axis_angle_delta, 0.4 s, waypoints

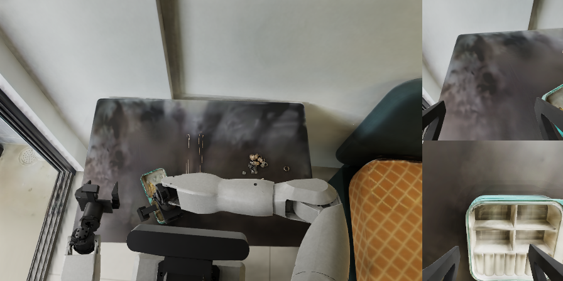R 367 132 51, -5 11 -99, 86 52 1, 65. L 412 346 160, 94 2 -34, 1 -100 -4, 89. Camera 63 -33 1276, 44 2 -90, 7 -100 1

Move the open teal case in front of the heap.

right position: -0.3 0.0 -1.6; rotation: -0.08 0.99 0.15 0.3; gripper: 6.6
left position: 0.0 0.0 0.0
